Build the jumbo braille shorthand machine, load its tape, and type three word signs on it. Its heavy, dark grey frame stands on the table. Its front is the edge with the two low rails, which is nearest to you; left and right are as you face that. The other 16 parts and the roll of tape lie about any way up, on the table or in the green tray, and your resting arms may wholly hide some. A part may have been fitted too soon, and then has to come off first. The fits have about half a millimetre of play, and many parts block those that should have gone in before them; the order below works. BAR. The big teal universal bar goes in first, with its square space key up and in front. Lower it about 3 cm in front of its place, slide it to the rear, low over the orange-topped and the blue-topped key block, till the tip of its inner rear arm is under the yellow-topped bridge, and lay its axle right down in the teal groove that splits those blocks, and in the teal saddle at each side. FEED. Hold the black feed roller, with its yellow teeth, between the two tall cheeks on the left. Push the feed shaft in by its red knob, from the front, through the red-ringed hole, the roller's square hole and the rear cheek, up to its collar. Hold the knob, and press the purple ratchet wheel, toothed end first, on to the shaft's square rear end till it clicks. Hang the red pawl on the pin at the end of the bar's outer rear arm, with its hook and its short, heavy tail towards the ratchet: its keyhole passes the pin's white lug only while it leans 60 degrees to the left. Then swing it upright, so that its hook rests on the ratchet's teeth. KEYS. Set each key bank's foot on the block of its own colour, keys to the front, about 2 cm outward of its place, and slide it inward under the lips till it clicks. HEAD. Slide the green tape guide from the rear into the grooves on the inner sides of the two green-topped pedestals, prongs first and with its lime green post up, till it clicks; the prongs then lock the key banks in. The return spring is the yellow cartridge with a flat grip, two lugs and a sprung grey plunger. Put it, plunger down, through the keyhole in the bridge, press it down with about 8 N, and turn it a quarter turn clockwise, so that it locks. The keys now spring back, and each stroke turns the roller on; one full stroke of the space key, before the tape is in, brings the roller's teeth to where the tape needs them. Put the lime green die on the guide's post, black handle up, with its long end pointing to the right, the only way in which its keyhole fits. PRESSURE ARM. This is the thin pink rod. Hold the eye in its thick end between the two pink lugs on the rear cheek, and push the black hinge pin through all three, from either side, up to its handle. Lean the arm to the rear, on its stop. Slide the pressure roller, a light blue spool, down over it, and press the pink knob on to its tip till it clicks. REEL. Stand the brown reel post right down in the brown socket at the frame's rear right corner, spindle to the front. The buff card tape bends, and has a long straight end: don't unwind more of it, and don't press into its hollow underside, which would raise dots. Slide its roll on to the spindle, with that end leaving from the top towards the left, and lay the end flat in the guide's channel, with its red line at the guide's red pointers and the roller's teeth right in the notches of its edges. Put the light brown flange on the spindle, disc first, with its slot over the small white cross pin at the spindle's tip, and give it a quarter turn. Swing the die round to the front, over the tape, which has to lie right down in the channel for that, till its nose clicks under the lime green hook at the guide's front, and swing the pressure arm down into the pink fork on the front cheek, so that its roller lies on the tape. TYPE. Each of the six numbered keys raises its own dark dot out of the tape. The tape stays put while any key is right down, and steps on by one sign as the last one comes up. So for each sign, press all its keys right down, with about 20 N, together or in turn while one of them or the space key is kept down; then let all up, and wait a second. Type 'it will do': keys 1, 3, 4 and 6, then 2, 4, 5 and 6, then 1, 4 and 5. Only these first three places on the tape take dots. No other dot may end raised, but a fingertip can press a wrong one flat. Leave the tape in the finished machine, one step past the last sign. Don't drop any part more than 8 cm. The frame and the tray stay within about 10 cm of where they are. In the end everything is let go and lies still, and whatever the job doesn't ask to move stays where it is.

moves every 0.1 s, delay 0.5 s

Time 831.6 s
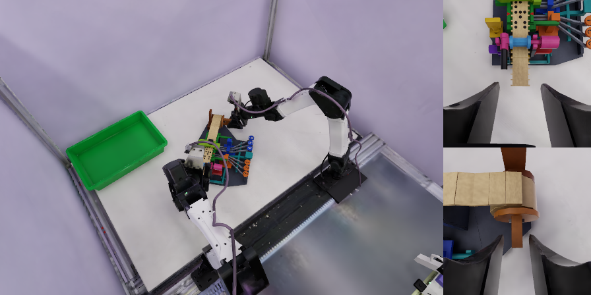C557 R505748447412545516519503598034 L476724368513557581599500483059

R524482489501498497500
R517497490500498496500
R514508490499498495500
R511510492499499496500
R509508493500499497500
